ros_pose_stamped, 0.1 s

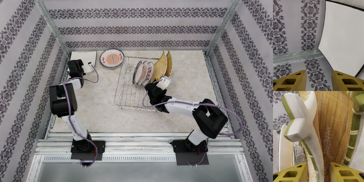R 365 -135 157, 92 -25 -31, -34 -88 -31, 25. L 531 405 135, 91 18 -38, -36 -14 -92, 29. Camera -159 6 956, 50 1 -87, 0 -100 -1
right_pose: {position: {x: 0.3653, y: -0.1352, z: 0.1565}, orientation: {x: -0.772, y: 0.239, z: -0.588, w: 0.021}}
right_gripper: {position: 0.0253}
left_pose: {position: {x: 0.5314, y: 0.4052, z: 0.1348}, orientation: {x: -0.659, y: 0.507, z: -0.366, w: 0.417}}
left_gripper: {position: 0.0288}

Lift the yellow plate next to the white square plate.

right_pose: {position: {x: 0.3672, y: -0.1324, z: 0.1619}, orientation: {x: -0.768, y: 0.243, z: -0.592, w: 0.027}}
right_gripper: {position: 0.0252}
left_pose: {position: {x: 0.4915, y: 0.3909, z: 0.1114}, orientation: {x: -0.682, y: 0.547, z: -0.329, w: 0.356}}
left_gripper: {position: 0.0316}
